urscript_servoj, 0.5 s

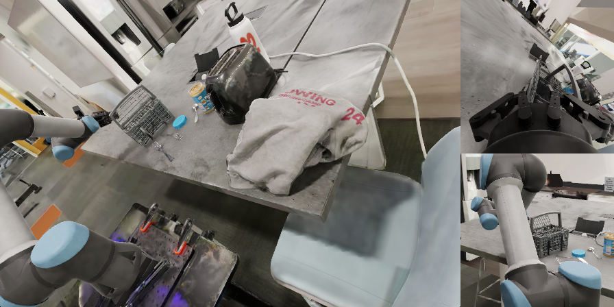R joints -125 -46 82 -148 -153 25, 498 563 170, 82 -37 -43, -5 -80 60, 41. Camera 134 -720 501, 39 70 -60, 47 -71 -52
servoj([-2.1810, -0.7976, 1.4343, -2.5793, -2.6667, 0.4335])
rq_move(132)

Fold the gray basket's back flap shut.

servoj([-2.1771, -0.8240, 1.4555, -2.4283, -2.6952, 0.9650])
rq_move(160)
